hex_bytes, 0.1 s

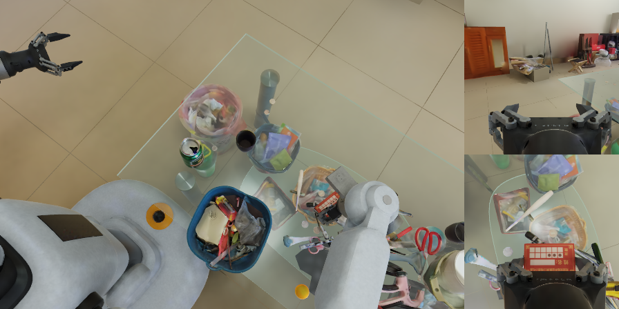R 288 933 123, 4 99 12, 80 -11 60, 88. L -463 836 577, 85 27 46, 48 0 -88, 102. Camera 1001, 0 96 28, 100 0 0

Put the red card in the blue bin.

84D796738800800800320800800800800800800000
